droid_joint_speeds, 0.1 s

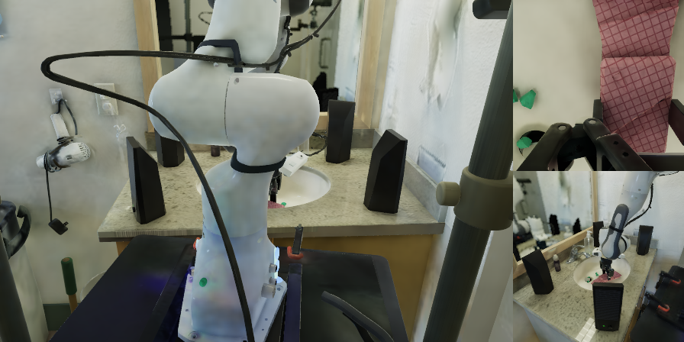R joints 0 43 0 -126 -3 168 -68, 519 4 -78, 0 -1 -100, -94 35 0, 60. Camera -564 -122 526, 90 14 -40, 15 -99 0

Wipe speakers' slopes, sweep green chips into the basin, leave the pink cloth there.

[-0.01, 0.01, 0.01, 0.01, 0.01, -0.01, -0.01, 0.69]
